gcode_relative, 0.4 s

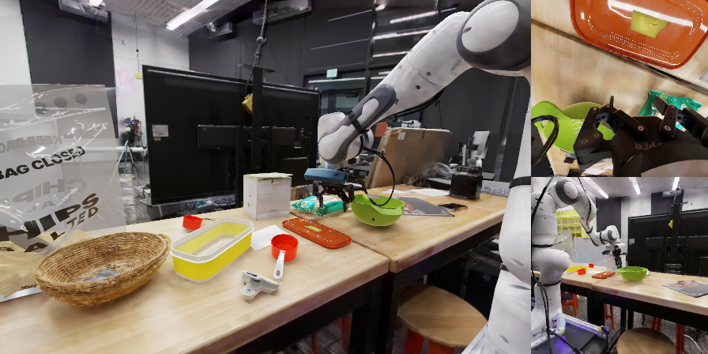R 535 -138 55, 5 -22 -98, 96 29 -1, 88. Camera -25 579 323, 80 -58 -18, -58 -81 3

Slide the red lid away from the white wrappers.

G91 G1 X27.7 Y34.7 Z-8.9 A1.6 B0.3 C8.1 S88.0
